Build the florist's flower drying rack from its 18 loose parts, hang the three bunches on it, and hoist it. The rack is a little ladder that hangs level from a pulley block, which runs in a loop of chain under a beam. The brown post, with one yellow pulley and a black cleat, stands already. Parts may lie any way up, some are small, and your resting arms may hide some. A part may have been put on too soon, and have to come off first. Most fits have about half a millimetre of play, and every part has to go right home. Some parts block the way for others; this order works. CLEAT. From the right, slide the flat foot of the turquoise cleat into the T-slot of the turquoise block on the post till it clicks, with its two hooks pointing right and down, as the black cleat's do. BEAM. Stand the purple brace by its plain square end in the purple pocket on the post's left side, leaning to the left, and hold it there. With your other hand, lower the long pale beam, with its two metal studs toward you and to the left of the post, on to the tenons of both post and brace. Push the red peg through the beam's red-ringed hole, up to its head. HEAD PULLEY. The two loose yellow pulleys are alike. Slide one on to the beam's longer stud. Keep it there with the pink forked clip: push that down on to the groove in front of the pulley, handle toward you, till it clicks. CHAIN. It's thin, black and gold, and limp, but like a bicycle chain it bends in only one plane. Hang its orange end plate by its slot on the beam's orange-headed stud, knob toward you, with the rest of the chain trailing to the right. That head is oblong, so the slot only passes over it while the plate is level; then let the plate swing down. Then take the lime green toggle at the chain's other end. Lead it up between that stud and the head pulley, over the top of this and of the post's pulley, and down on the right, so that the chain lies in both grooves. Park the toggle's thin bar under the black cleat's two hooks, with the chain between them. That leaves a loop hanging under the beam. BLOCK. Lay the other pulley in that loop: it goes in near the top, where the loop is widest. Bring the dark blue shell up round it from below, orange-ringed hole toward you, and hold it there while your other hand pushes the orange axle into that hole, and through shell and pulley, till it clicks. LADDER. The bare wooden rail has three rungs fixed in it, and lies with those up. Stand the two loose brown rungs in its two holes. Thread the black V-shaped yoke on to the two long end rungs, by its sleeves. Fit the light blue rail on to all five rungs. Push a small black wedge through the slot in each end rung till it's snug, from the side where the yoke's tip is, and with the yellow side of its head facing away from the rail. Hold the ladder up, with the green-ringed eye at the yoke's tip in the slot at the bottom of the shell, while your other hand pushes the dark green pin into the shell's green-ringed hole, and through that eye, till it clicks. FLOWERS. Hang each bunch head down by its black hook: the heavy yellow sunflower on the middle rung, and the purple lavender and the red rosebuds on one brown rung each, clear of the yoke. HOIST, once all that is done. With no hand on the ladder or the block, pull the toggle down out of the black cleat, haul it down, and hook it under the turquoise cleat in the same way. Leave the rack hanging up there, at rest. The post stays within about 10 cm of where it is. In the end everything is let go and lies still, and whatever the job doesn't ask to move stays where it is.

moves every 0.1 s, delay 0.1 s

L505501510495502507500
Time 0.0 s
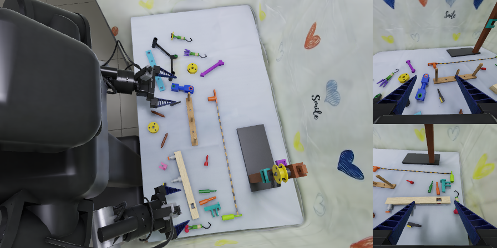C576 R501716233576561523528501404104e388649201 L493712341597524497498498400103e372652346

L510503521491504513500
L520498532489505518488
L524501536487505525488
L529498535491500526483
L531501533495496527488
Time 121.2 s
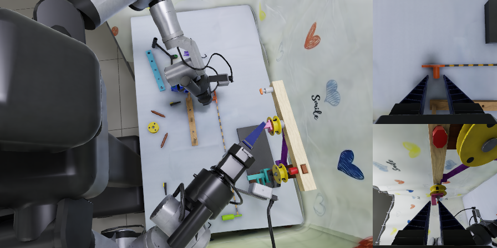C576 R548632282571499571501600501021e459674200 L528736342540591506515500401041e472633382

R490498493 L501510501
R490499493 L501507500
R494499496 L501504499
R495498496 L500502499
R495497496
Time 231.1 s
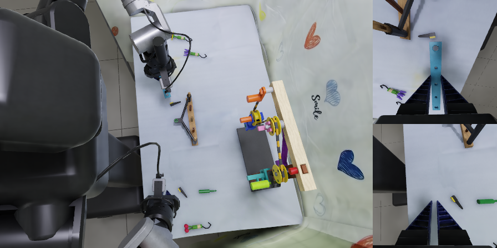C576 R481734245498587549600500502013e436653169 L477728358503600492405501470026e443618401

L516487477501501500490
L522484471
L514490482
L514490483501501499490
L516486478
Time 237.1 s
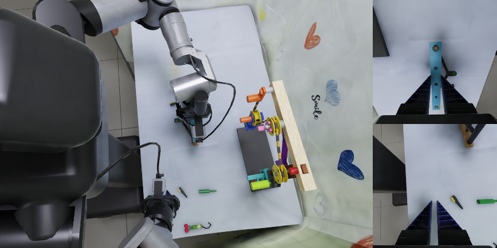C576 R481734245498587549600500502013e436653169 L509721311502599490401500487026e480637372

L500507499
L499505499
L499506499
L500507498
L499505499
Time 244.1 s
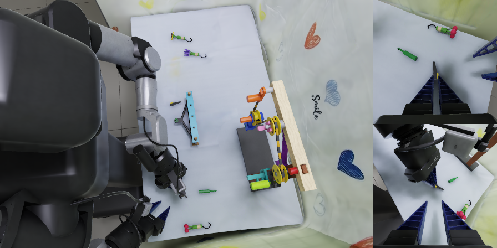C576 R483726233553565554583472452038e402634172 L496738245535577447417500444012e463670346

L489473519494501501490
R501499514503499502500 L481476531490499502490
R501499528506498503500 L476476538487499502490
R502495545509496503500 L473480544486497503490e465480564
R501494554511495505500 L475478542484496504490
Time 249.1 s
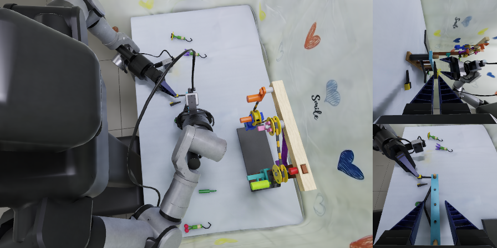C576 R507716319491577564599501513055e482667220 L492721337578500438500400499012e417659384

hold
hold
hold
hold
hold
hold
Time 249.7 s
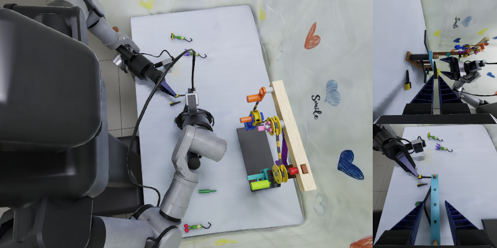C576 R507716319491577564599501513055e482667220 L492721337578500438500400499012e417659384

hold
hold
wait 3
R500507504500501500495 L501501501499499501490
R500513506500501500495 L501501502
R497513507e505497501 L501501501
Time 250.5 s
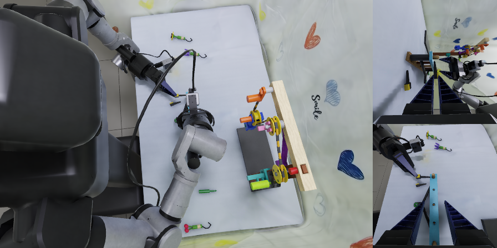C576 R508717320492577564599500512052e482667220 L493721337579500438500400500012e417659384

R498510505e507494499 L501501502499499501490
R499509503 L502501502
R499508503 L501501502
R499505503 L501500502500499500490
R498504503
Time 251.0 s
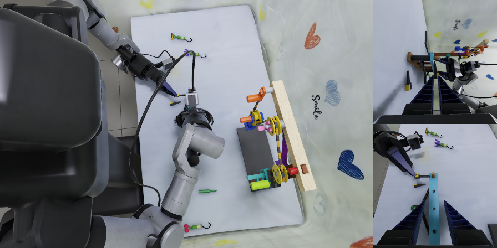C576 R507722322492577564599501512051e484666221 L493721337580500439501400501012e417659383

R498504503e505496499
R498505503e506495499
R500505501
R499503501
R498501502
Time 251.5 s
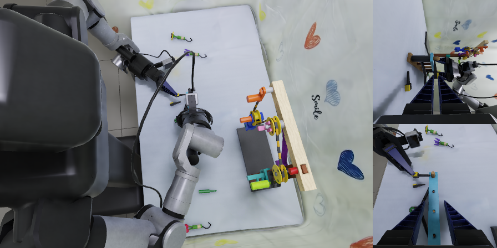C576 R507725323492577563599501512051e485665221 L493721338580500440501400501012e417659383

R498500502
R498499502500499500461
R499499501500499500461
R498499501500500500476
R499500501500500500487
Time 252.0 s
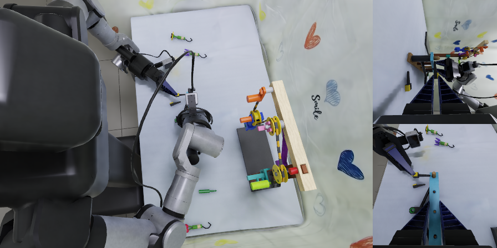C576 R507725323492577563599500512025e485665222 L493721338580500440501400501012e417659383

R498500501500499500487
R499500500500500500487
hold
hold
hold
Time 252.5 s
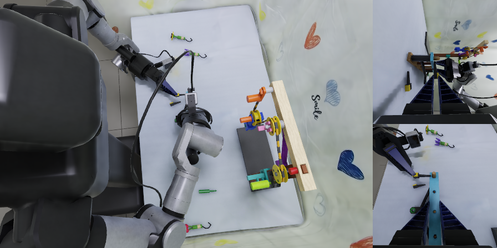C576 R507725323492577563599500513026e485665222 L493721338580500440501400501012e417659383

hold
L502500500500500501490
L504501501501501503490
L505500502
L506500502
L505500501
L500500500
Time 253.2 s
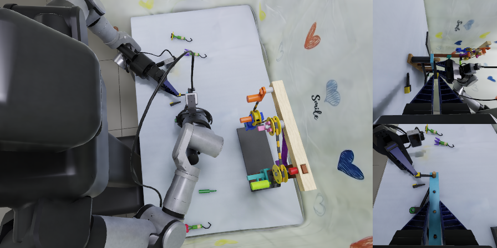C576 R507725323492577563599500512026e485665221 L495721338579503439504400500012e417658385

L500500500
hold
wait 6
L500500501
L501501502499500501490
L504501503
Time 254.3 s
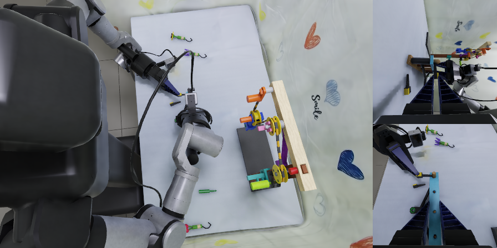C576 R507725323492577563599500512026e485665221 L496721338579503439504400501012e418658385

L506501502
L505501502
L505501501
L507501501
L506501501
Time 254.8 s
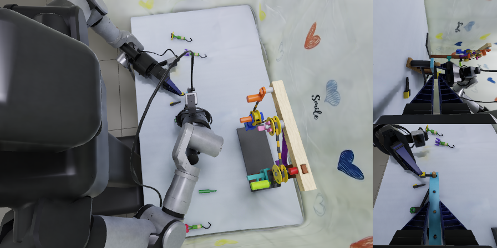C576 R507725323492577563599500512026e485665222 L498721339579503439504400501012e420658385

L506502501
L507501502
L506501501
L506502502
L500500500
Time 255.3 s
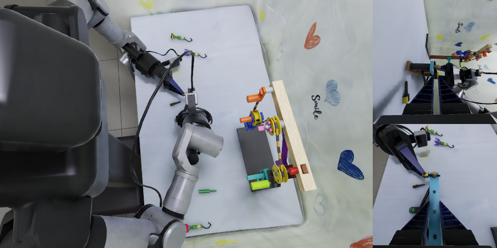C576 R507725323492577564599500512026e485665221 L500721339579503439504400501012e421659384

L500500500500500500490
hold
hold
hold
hold
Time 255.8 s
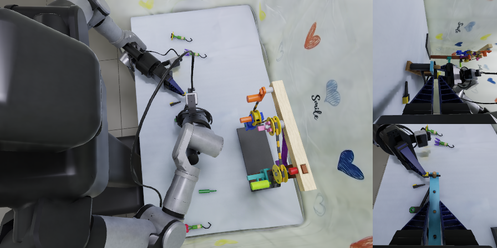C576 R507725323492577564599500512026e485665221 L500721339579503438504400501013e421659384

R498500500500500501490 L503501500
R497500500500500502490 L506502501
R496500500500500503490 L506501501
R494500500500499504490 L505500501
R494500500 L505501501
R495500501e506495499 L505501502
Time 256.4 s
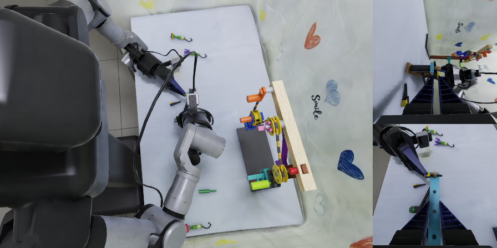C576 R507725323490577564599503512026e485665221 L502721338579502438504400502013e422659384

R495500501500500500490e506495497 L503501502
R495500501500499498490 L503500502
R497500502500499497490 L502500502
R500500502 L502501502
L502501502
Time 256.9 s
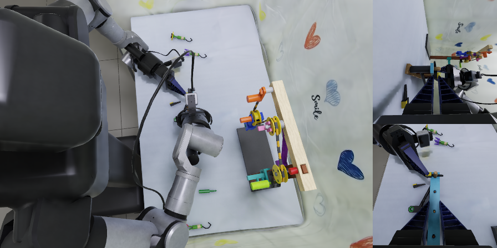C576 R507725323492577563599501512026e486663221 L502721339579502438504400501012e423659384

L502500502
L502500502
L502500501
L502501501
R498500501 L502501502
R498500501 L501500502
R498500501 L501500501
R498500501 L501500501500500500509
L501500500
R499500501501499500505 L502500500500499500514
L502500500500499500512
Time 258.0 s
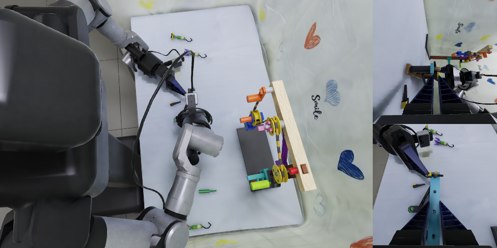C576 R507725323492577563599500512026e487663220 L502721339579502438504400502015e423659384

R499500500500500501514 L495500506500500500506
R500500500500500501509 L489499511
R504493497500501499511 L482503511506500505500
R505486494500501499506e508492491 L479506507512500510500
R504480493504498499500e508491485 L482504499517502514505
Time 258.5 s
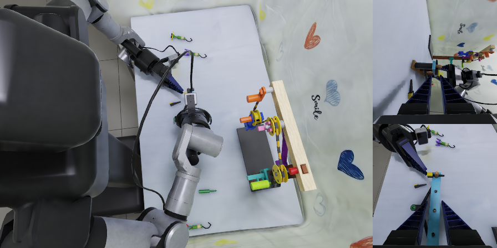C576 R506723322491577564599501512040e486663219 L498723343579511439509401495023e420654388

R504477494507496499500 L486504492521503517505
R503485499517492498500 L490500489522504518505
R502493505527488496500 L491500488521505518500
R502502496527494493500 L494499489521506518500
R502500493526499490500 L496500490522507518500
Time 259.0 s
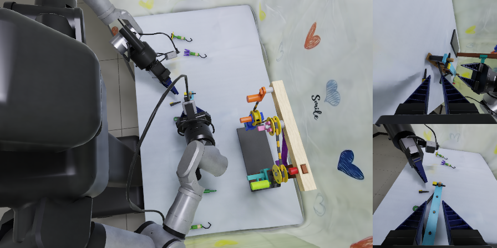C576 R505715323483555582596489527041e483664210 L492727342564559451539420454030e416632399

R501503491516501494500 L499497492512505509500
R499500485514506488500 L501496492511505509505
R495493480519509479500 L497504497520507517505
R487495469514512477500 L503499491521510517500
R491492465510515474500 L503501490521511517500
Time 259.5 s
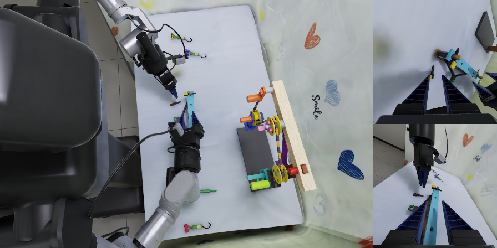C576 R503714317496528596589458516041e462673201 L491729341541585468551449430034e423630400

R487488461505514473500 L504501491521511517500
R488486457500515473500 L505502492520511517500
R487482455494512473500 L505502496514508512500
R487480453490510473500 L504501498508505506500
R488477452485504474496 L500502501505503504500
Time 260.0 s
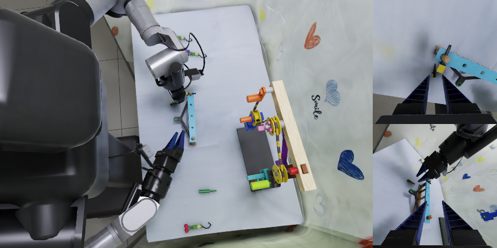C576 R495706295532516593552414497041e420669193 L492730337508600498545495411034e450645390

R488475453482499477500e475460463 L499502499503502503500
R493479467486497484500e492469467 L499501500
R496487482491497492500
R499493489494498495500
R500496493496499497500
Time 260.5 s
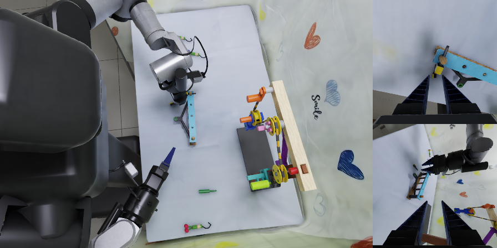C576 R490697279536527589524405519038e409655181 L492730337505600502543500410034e454646388

R501499496
R501500498
R501501498
R501501498
R502500498
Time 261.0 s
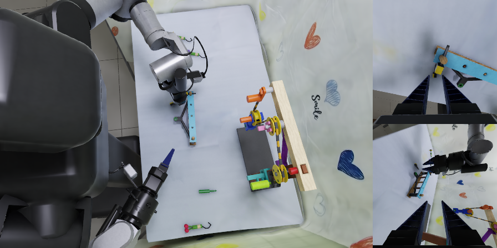C576 R490696277536528589522405521038e409653179 L492730337505600502543500410034e454646388

hold
hold
hold
hold
hold
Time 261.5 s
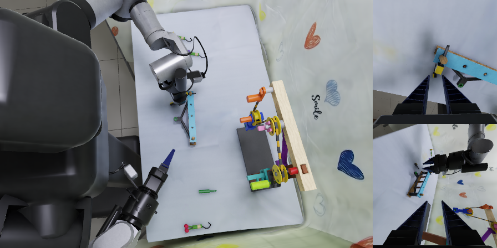C576 R490696277536529589522405521038e409653179 L492731337505600502543500410034e454646388

hold
hold
hold
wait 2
L500508500
L500515500500499500500
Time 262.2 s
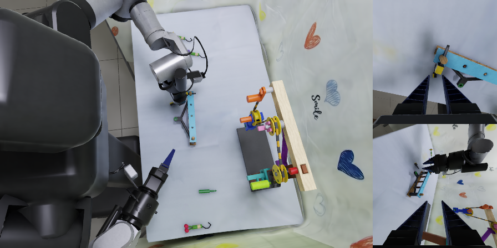C576 R490696277536529589522405522038e409653179 L492731337505600502543500410034e454646388

L499515500
L500512500500499500494
L501510500500499500494
L501508500
L501506500
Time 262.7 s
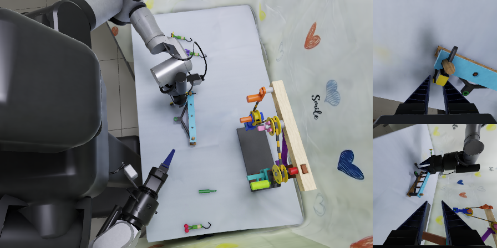C576 R490696277536529589522405522038e409653179 L491737337505600503544500410029e453649386

L500506499
L501507499
L501507499
L501505500
L500502500
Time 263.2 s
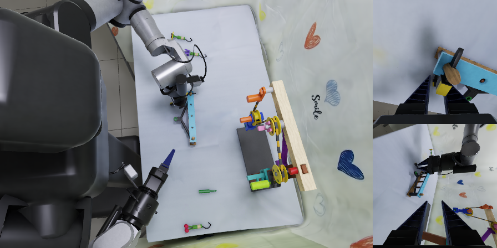C576 R490696277536529589522405522038e409653179 L491740337505600503544500410029e453650386

hold
L501500499500500500471
L501500499500500499471
L502500499500500499486
L501500499500500500494
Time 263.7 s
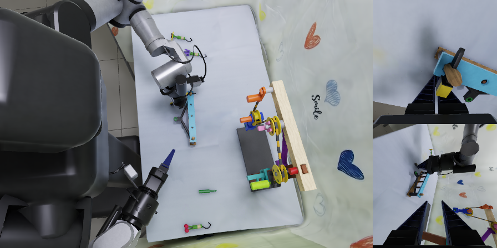C576 R490696277536529589522405522038e410654180 L491741337505600503544500410007e453650386

L500500500500500500494
L500500500500500500494
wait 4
R503504524 L499492500
R505507547 L499483500
R501502535 L500472500498499500494
R500500511 L499466499
L499460497489493505494
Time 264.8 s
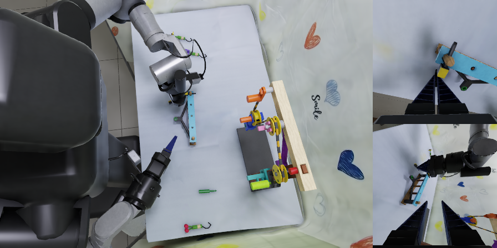C576 R492697289536529589522405522038e414661184 L490733337504600501545500411007e453646388

L498456494479488510494
L505454494482481512494
L505455487486478516494
L509459478494476516494
L512465472503474516494
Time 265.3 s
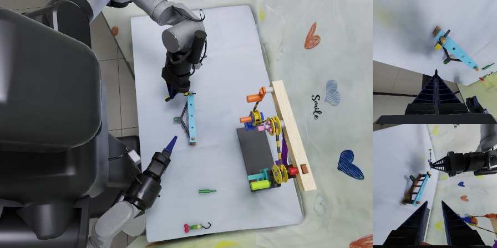C576 R492698289536529589522405522038e414661184 L488710331484595472572491431007e453637393

L513475461509475513494
L513484459514476510494
L512493455518478505494e551494461
L512500453521478502494e553489452
L508502466515486500494
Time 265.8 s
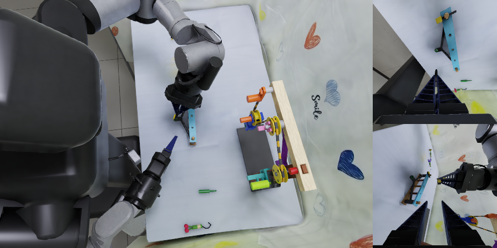C576 R492698289536529589522405522038e414661184 L494701310477596485595519476007e474637378

L505503481508493499494
L503503491505495499494
L502501494503498499494e509487493
L502500498e507486498
L502499501
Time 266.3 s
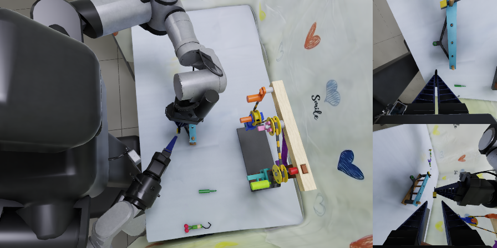C576 R492698289536529589522405522038e414661185 L495702301480598494598520490007e484634367

hold
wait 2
R502502506500500500493
R505503511501500500493
R505502511
R503502506
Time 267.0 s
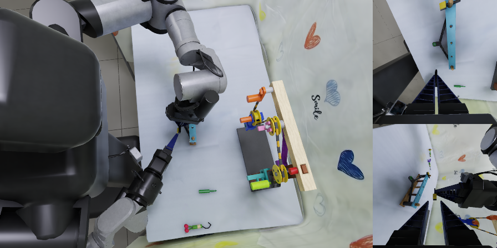C576 R493699292536528589522405521032e415663187 L496702301480598495598519490007e485633367

R502502505500500500493
R502502506499500500493
R502501506
R503500504
R503501504
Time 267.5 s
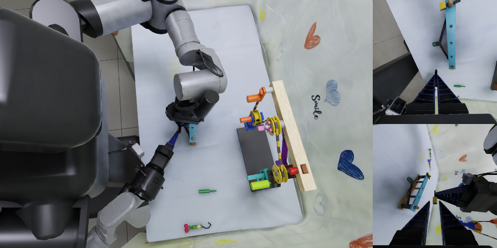C576 R494700295536529589522405521025e415666191 L496702301480598495598519490007e485633367

R502502504
R502501504
R502501503
hold
hold
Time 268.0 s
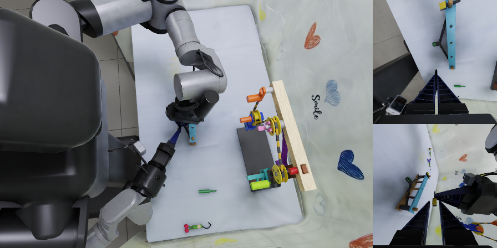C576 R495700297536529589522405521025e415667193 L496702301480598495598519490007e485633367

R500500500501499500475
R500500500501499500475
R500501499499500500489
R500500499500500500490
R500500499500500500490
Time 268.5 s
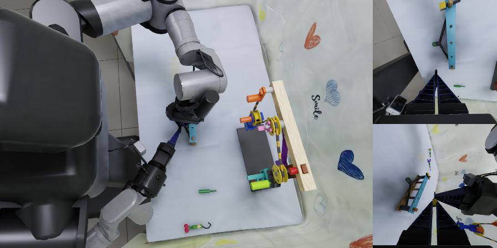C576 R495700297536528589522405521010e416667193 L496702301480598495598520490007e485633367

R500500500500500500490
hold
hold
hold
hold
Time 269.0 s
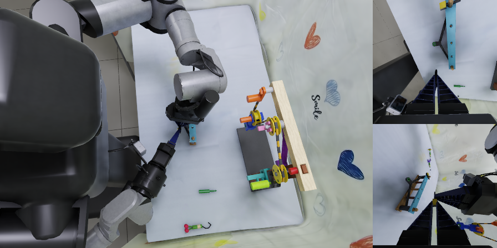C576 R495700297536528589522405521010e416667192 L496702301480598495598520490007e485633367

hold
hold
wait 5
L500501501500500500518
L500501501500500500518
L500500500500500501513
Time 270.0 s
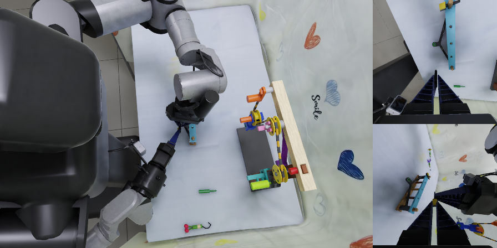C576 R495700297536528589522405521010e416667192 L496702301480598495598519490017e485633367

hold
hold
hold
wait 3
L501492500
L503485500
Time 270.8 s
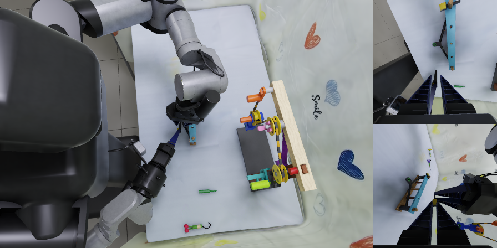C576 R495700297536528589522405521010e416667192 L496701301479598495597520490024e485632367

R496497500506500499490 L506484502498507500500
R497502493508503499490 L504491503499507500500e504484502
R495515489507504502490e483497508 L505492503499509501500e505481500
R496509491508504501490e468501527 L503495503499507501500
R499508481518510504490 L504500504497514501505
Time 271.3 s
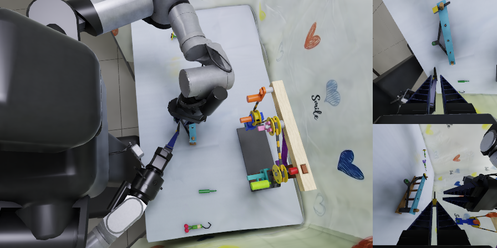C576 R494701295539517591521403509010e414666192 L497695301477597495595521477024e487626366

R499512471527514507490 L503504505495528502505
R505520467524517515490 L503505505494530503506
R512519471521516521490e494500514 L503504505494530503500e506491492
R515514479518514524490e497498499 L503504506494530502505e506488492
R516514485514512527490 L505504507494530501500
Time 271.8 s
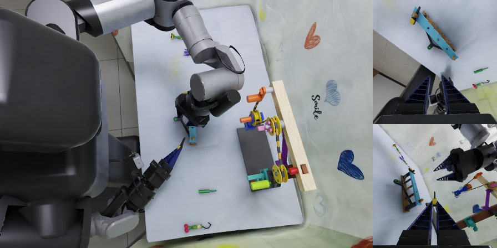C576 R497706281562493578539417461010e403667209 L498697304471596498569519430032e489625363

R516509490513511528490 L503505506494531501505
R516507494512510528490 L503506506493531501500
R514506498512508529490 L503506507493530501505e504493494
R513505501513507529490 L503507508494530500500e504490494
R510503506513504529490 L505506509495531499505
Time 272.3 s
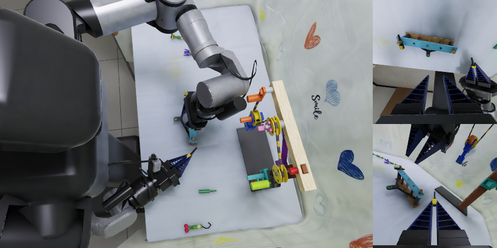C576 R506713276575515565564460435010e403664202 L500700306470595502516507402039e491623359

R507502509513502529490 L505507508495531499500
R504499508509500519490 L504508508495531499505
R501498507505499509490 L503509509495531499500
R500500504503500506490 L502509509495531499500e502493499
R500499502502500504490 L503510508496531499500e502492499
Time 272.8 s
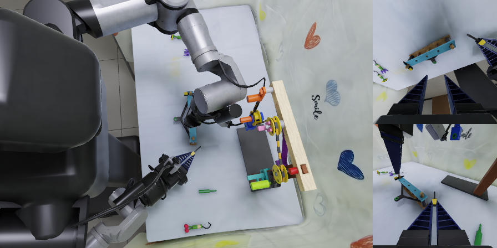C576 R509715278569531566570498428010e417665188 L502704310475596509456497410046e492623357

L505510511497532498506
L504511510497532498506
L503512510498532498506
L504513511499532497500
L503514511500531497505
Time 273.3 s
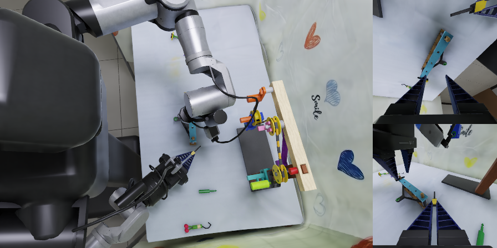C576 R509715279568532566570501428010e418665187 L505710315487598515412495453053e492621358

L503515512500531497500
L502511509500522498500
L500507506501512499500
L501504503501507499500
L500503502500504499500
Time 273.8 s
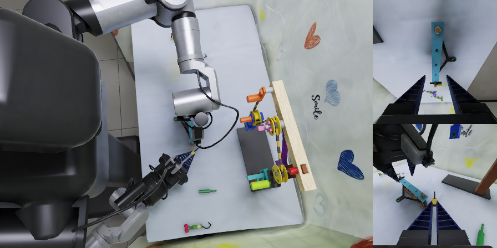C576 R509714279568532566570501428010e418665187 L507715319498598519400499491057e491622360

hold
hold
hold
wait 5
L500508501500500500494
L500514502500500500494
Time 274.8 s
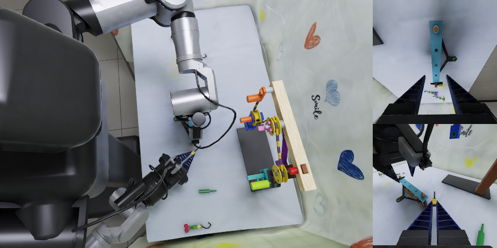C576 R509714279568532566570501428010e418665187 L507716319499598519400500494056e491622360

L499514502
L499511501
L499510500
L500508500
L500506500
